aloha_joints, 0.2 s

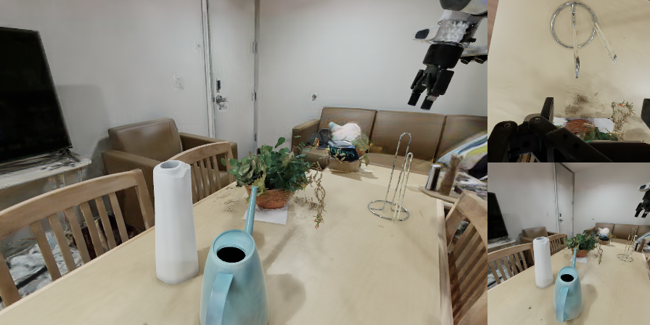R joints -32 24 0 -88 12 116 -78, 613 -338 361, 16 11 -98, -63 78 -2, 83. Camera 353 495 458, 75 -56 -35, -60 -80 0
[-0.562, 0.416, 0.001, -1.531, 0.202, 2.018, -1.369, 1.00]

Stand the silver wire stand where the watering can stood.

[-0.560, 0.441, -0.004, -1.495, 0.193, 1.984, -1.344, 1.00]
